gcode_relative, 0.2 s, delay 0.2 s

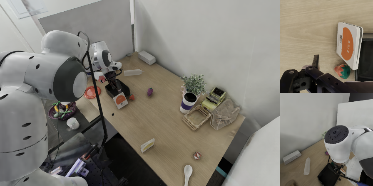R 525 288 146, -5 -35 -94, 10 93 -35, 88. Camera 212 -241 868, 45 43 -78, 70 -72 0

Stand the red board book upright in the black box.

G91 G1 X1.1 Y2.8 Z-4.7 A0.0 B0.1 C-0.1 S88.4
